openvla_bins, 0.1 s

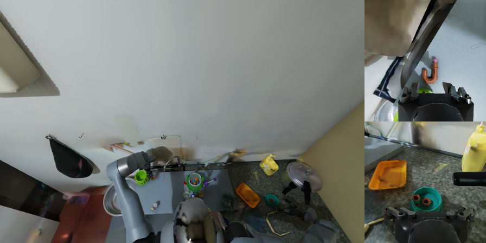R 769 648 1117, -39 -2 92, 86 -37 36, 103. L -279 482 1243, 5 71 70, 55 56 -61, 57. Camera 1313, -1 -70 -72

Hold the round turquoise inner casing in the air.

126 129 133 126 131 128 254 128 128 128 128 128 128 143
